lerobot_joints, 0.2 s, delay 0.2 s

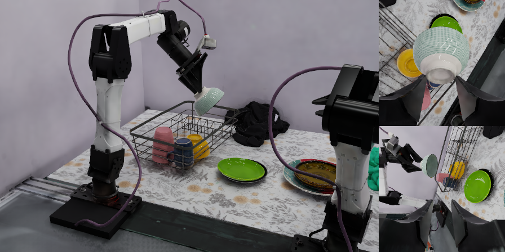R joints -17 67 45 -3 -71 45, 289 -218 266, 56 82 -15, 23 -32 -92, 32. L joints -10 100 107 -77 41 29, 327 152 264, 15 -69 -71, -75 -54 37, 50. Camera -684 -224 579, 86 35 -38, 37 -93 0
{"right_j1.pos": -17.4, "right_j2.pos": 66.8, "right_j3.pos": 44.5, "right_j4.pos": -2.7, "right_j5.pos": -70.8, "right_j6.pos": 45.2, "right_grip.pos": 35, "left_j1.pos": -9.6, "left_j2.pos": 100.2, "left_j3.pos": 106.9, "left_j4.pos": -76.8, "left_j5.pos": 40.8, "left_j6.pos": 29.4, "left_grip.pos": 55}

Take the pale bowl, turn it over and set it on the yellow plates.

{"right_j1.pos": -4.2, "right_j2.pos": 76.8, "right_j3.pos": 44.0, "right_j4.pos": 29.1, "right_j5.pos": -68.2, "right_j6.pos": 70.8, "right_grip.pos": 35, "left_j1.pos": -15.9, "left_j2.pos": 93.3, "left_j3.pos": 87.0, "left_j4.pos": -40.1, "left_j5.pos": 56.9, "left_j6.pos": 9.7, "left_grip.pos": 7}
